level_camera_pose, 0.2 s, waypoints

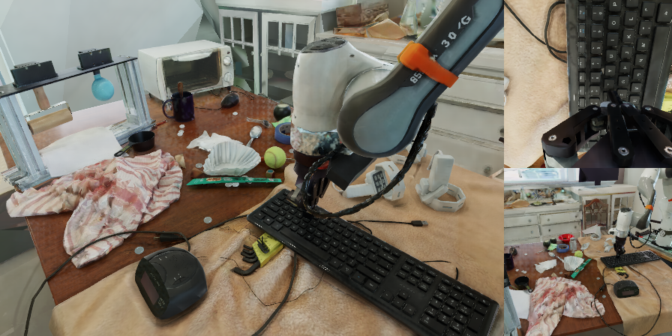R 104 446 545, 0 100 7, -68 5 -73, 0. Camera 509, -2 52 85, 100 3 0
R526611386500600507432505427000

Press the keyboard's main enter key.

R535609375498600508431504428000
